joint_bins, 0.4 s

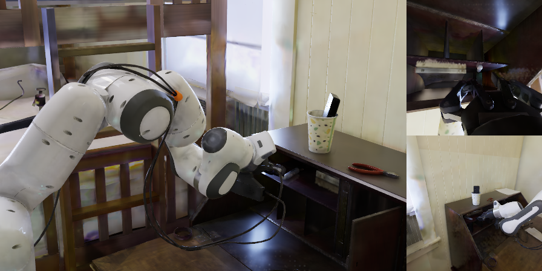R joints -13 38 23 -109 -2 203 -14, 812 108 50, 83 21 -51, -24 97 1, 46. Camera -193 -897 613, 56 77 -30, 81 -59 0

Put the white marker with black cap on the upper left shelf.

130 128 125 128 125 128 132 129
